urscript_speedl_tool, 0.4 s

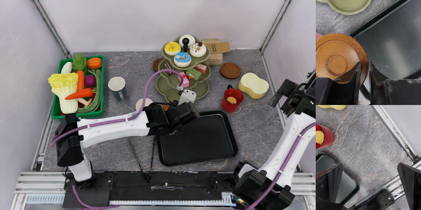R 435 687 367, 39 75 53, 80 1 -60, 92. L 42 762 379, 26 70 67, 90 9 -43, 12. Camera 940, -4 86 50, 100 5 0

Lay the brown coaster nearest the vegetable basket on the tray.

speedl(in_tool([0.000, 0.000, 0.000, 0.00, 0.00, 0.00]), a=5) # right
rq_move(0) # right
speedl(in_tool([-0.068, 0.091, 0.022, -0.03, 0.00, 0.04]), a=5) # left
rq_move(255) # left
